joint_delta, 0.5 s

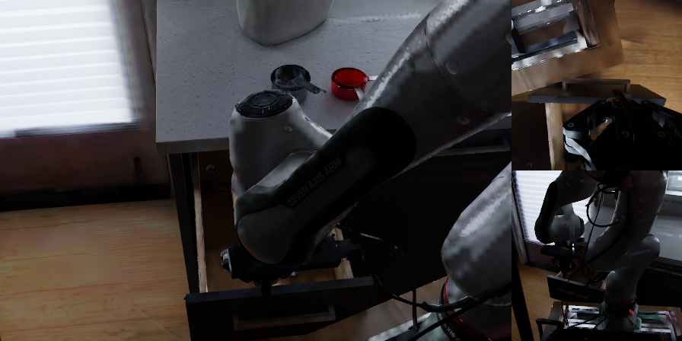R joints 22 -20 36 -169 32 147 43, 178 253 20, -11 3 -99, 26 96 0, 3. Camera -284 467 829, 63 -27 -73, -40 -92 0

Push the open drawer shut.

R461687600534442650626515
